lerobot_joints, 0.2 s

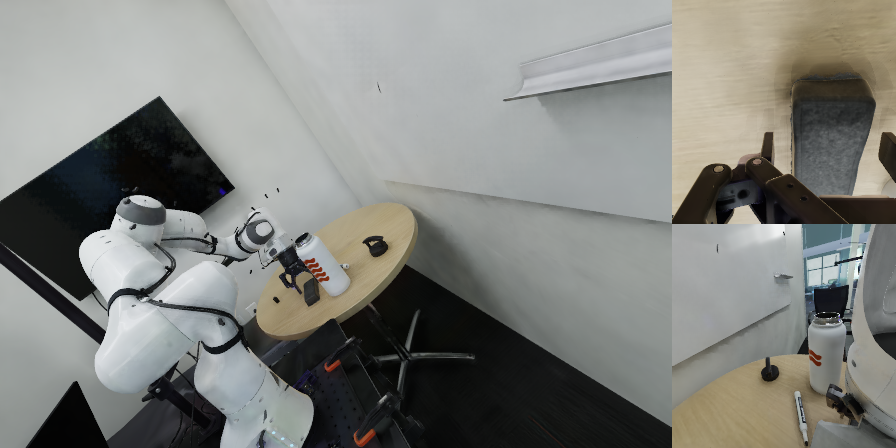R joints 111 52 -43 -103 38 120 152, 187 524 22, -6 -30 -95, 97 -24 1, 76. Camera 263 -591 566, 12 93 -34, 78 -30 -55
{"j1.pos": 110.6, "j2.pos": 52.5, "j3.pos": -43.4, "j4.pos": -102.8, "j5.pos": 37.9, "j6.pos": 119.7, "j7.pos": 152.4, "grip.pos": 87}

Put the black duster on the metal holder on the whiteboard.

{"j1.pos": 110.4, "j2.pos": 52.7, "j3.pos": -43.1, "j4.pos": -103.2, "j5.pos": 38.1, "j6.pos": 119.7, "j7.pos": 150.3, "grip.pos": 87}
